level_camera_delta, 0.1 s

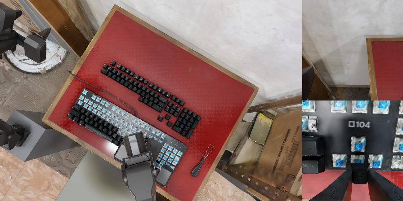R -26 841 -122, 1 100 1, 87 -1 -49, 12. L -310 600 266, 39 63 68, 86 2 -52, 86. Camera 890, 0 99 10, 100 0 0

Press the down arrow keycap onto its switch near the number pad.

R500503501498501501494 L500500500500500500501
